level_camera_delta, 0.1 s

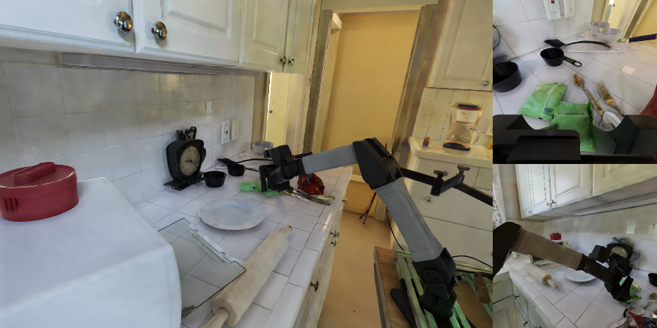R 121 439 1002, -23 51 83, 96 0 27, 63. Camera 450, 2 31 95, 100 -6 0

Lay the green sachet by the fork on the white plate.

R503502500499501499495
